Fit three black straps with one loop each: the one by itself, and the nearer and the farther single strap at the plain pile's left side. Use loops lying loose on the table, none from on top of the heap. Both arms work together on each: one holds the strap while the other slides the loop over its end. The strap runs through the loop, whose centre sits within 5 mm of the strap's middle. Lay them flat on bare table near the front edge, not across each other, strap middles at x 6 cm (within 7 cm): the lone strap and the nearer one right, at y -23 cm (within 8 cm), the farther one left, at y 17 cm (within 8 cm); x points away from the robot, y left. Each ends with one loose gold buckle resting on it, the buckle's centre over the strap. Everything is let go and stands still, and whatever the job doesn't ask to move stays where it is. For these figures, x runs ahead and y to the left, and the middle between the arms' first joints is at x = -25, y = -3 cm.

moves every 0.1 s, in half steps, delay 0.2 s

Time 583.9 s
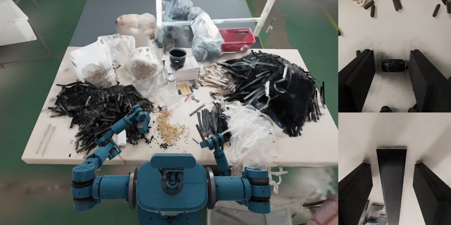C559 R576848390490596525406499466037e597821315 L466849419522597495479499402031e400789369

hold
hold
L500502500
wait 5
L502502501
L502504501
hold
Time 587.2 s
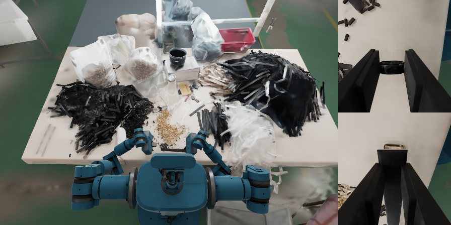C559 R532839371473596499498499400015e594814332 L478839373523597499500499400022e410810346

L527504497
L514502499e527508485
Re510498506 Le518508485
Re510498506
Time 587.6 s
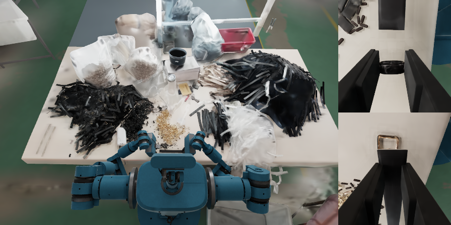C559 R532839370474596499499498400015e595813334 L482840373523597499500499400022e416812344

hold
hold
hold
L504504500
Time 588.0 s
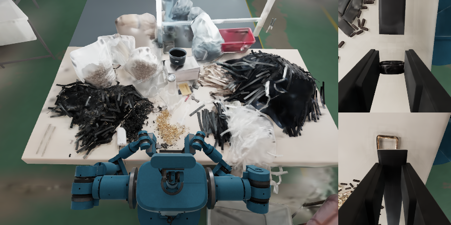C559 R532839370474596499498498400015e596813334 L482840372523597499500499400022e417813342

L507508500
L510510499
L514508499e523508483
L516504500e528506484
L517502498
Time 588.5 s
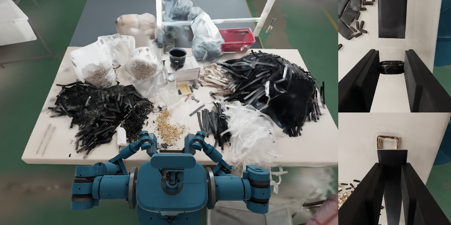C559 R532839370474597499499498400015e596813334 L484841373523597499500499400022e419813341

L510500499
hold
hold
hold
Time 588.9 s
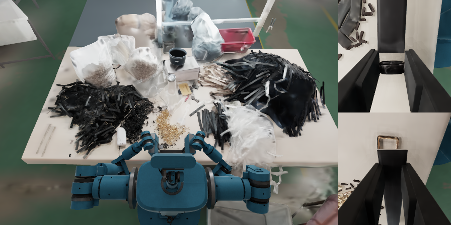C559 R532839370474597499499498400015e596813334 L486842372523597499500499400022e422813340

L504500500
L509500501
L512500500
L512500500
L512500500
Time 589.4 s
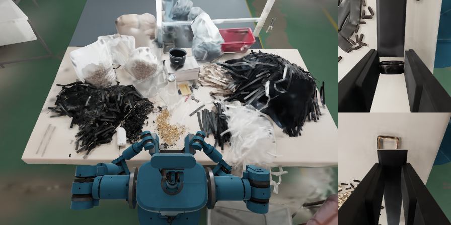C559 R532839370474597499499498400015e596813334 L488842372523597498500498400022e423813340

L512500500e517502491
L512500500e518502492
L514500499
L516500500
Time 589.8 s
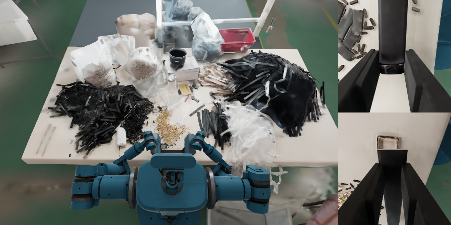C559 R532839370474597499499498400015e596813334 L491842372523597499500499400022e426813340

L516500500
L535500499
L551500500
L558498499
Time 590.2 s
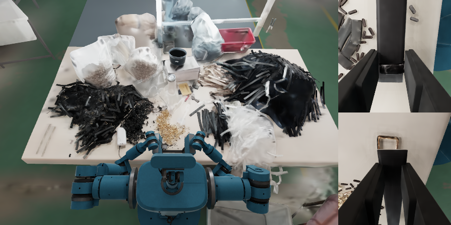C559 R532839370474597499499498400015e596813334 L495842372522597498500498400022e430812340

L560498500
L556498500
L549498499
L537498500
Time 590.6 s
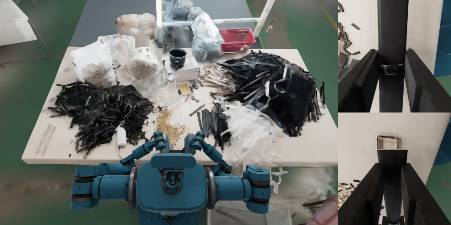C559 R532839370474597499499498400015e596813334 L507842372523597498500498400022e438809340

L526498499
L521500500
L519500499e505490512
L510500499e497494512
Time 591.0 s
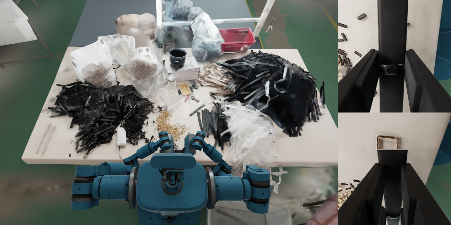C559 R532839370474597499499498400015e596813334 L514842372523597498500498400022e443807341

hold
hold
hold
hold
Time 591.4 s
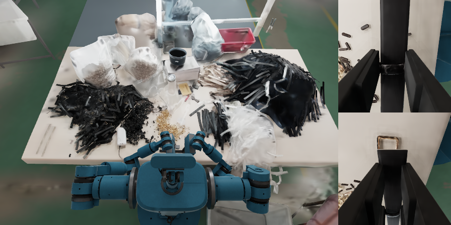C559 R532839370474597499498498400015e596813334 L515841372523597499500499400022e443806342

L500500500500498500514
L500498500500498500509
L500496500
Re515496511 L499494502
Re518494513 L494472503
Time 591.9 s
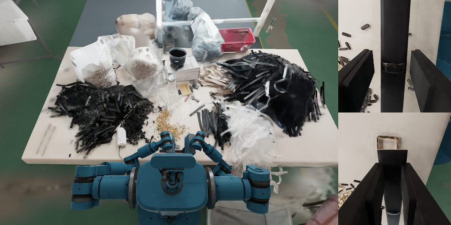C559 R532839370474597499498498400015e596813335 L515842372523597499501499400031e443806343

L488450505
R508500502 L472456532
R515500502 L455472562e459476555
R541500505 L441486582e441474563
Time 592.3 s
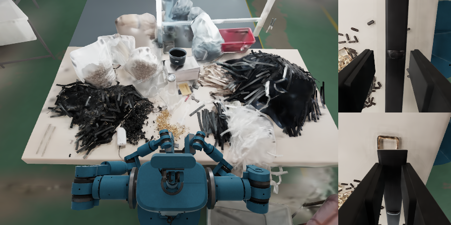C559 R532839370474597499499499400015e599813336 L512834375523597499501499400031e442803347

R564500509 L435492592502496501500
R586502515 L432496594502492501500
R597502517 L429500595502490501500
R601502517 L427504594500488500500e429470547
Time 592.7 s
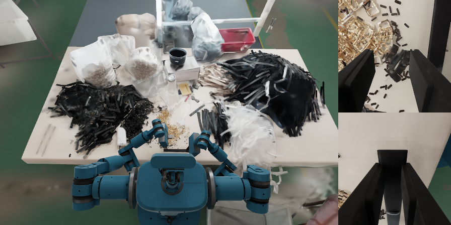C559 R545839373474596500499499400015e608813335 L499832393523597500503499400031e431798357

R602502515 L425506593500486500500e426466548
R602502515e563500479 L421506597501484503500
R599500516e557500477 L424506595502484501500
R583502513 L425506593502484501500
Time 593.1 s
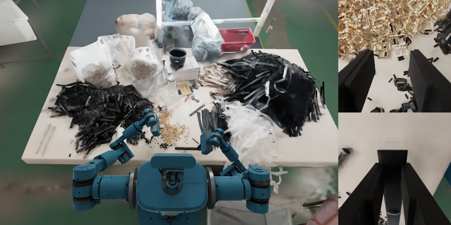C559 R567839376474597500499499400015e622813333 L484833413522597502512499401031e419792365

R574504513 L425506593499484502500
R544516507 L438510580500488500500e466464527
R519528504 L449518565500490500500e472472521
R505526499 L469526533499494502500
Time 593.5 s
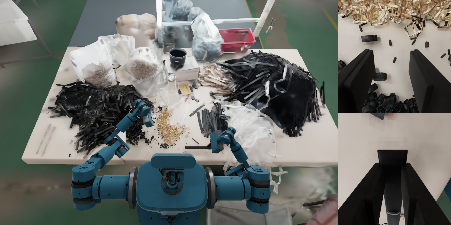C559 R582841379474596500498500400015e631813329 L469835432523597505522500403031e412786370

R501520498e496508484 L490528510
R498516499e494508487 L499518502
R496514500 L501506498
R499510502501500503520
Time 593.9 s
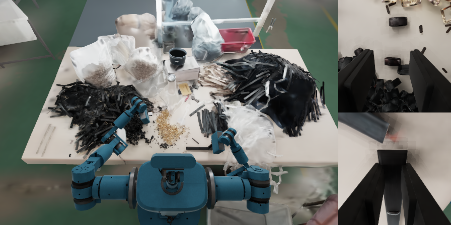C559 R583846378474597499499499400015e632814325 L465840437522597505525499403031e409784372

R497504501501500503520
R497500501500500500511
hold
hold
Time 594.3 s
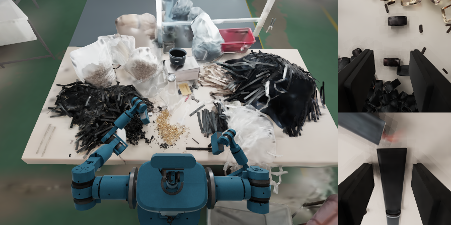C559 R582848378473596500499499400034e632814324 L465840436522597505525499403031e410784372

hold
R499486502
R500474500
R494454515500514500500
R487438527500526500500
R472456560502556501500
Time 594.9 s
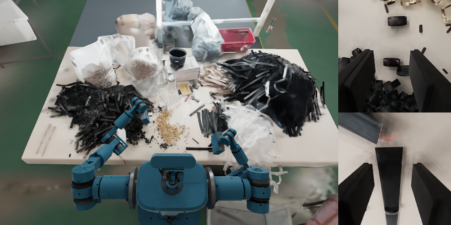C559 R582843378474597500494498400034e629814327 L465840436522597505525499403031e410784372

R462480589502584501500e409506530
R456490592502590501500e393504528
R452490590501592503500
R455490590500590500500
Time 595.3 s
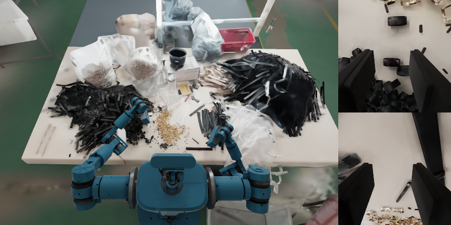C559 R576837395479597514442499419034e615813334 L465840436522597505525499403031e410784372

R457488591500590500500
R461496579502576501500
R466508566502564501500
R482518536500534500500
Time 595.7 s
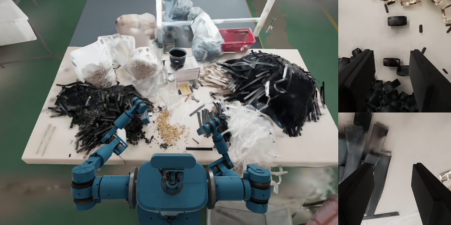C559 R568837415493597524404500472034e597810341 L465840436522597505525499403031e410784372

R491522511500506500500e519500504
R499514502e528502504
R503504502
hold
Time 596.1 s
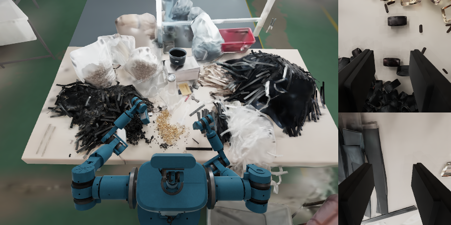C559 R566840420496597526401499488034e593808343 L465840436522597505525499403031e410784372

hold
hold
R507510504499494506488
R514524504500486512488
R517530503499490509494
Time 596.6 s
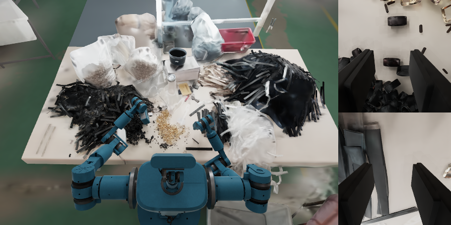C559 R565840421494596526401498486028e596808343 L465840436522597505525499403031e410784372

R511534502497496505500e535506492
R503526502e527504497
R504518500
R489508498500504500500
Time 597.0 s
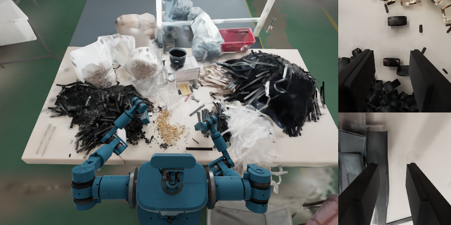C559 R568846421488596525402493481023e600810341 L465840436522597505525499403031e410784372

R481504496500508500500
R472502496500512500500
R468500495500514500500e490498501
R468496495500512500500e495496504
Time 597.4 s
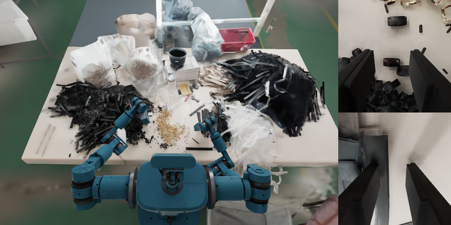C559 R566847421490596526401494487023e599810341 L465840436522597505525499403031e410784372

R474494497500512500500
R501490498502504497508
R527486497502496492508
R536492498501496491500
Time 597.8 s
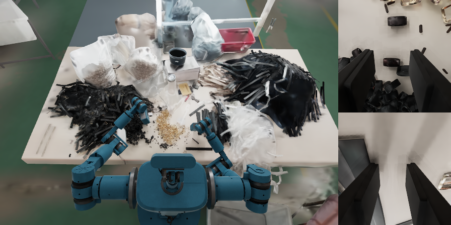C559 R560847420492596526400493494027e598810341 L465840436522597505525499403031e410784372

R532498500501496491500e534496508
R519500499e527496509
R509500501
hold
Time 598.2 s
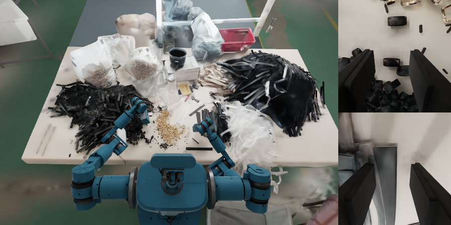C559 R567847418497597526400500491031e601810341 L465840436522597505525499403031e410784372

hold
R498506503 L497512501500496500500
R500512504500502500500 L496522502500492500500
R501512503 L497528501500494500500
R500512500 L500530500
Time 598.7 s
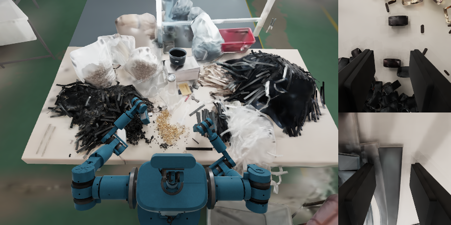C559 R567848419497597526400499491031e602810342 L465842437522597505527499404031e410785371

R500508500 L501526498
L500518500
Re515496506 L500512500
Re517496507 L500510500
